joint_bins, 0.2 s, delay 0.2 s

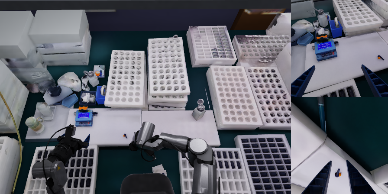R joints -79 -33 81 -83 109 -60 -67, 420 22 81, 16 21 -96, -75 66 2, 32. L joints -6 18 29 -126 -134 -80 -68, 437 317 218, 80 -21 -57, -26 -97 0, 101. Camera 46 -15 1302, 49 -3 -87, -3 -100 2

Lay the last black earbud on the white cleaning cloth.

127 139 124 145 128 128 120 82 128 128 128 128 128 128 128 255
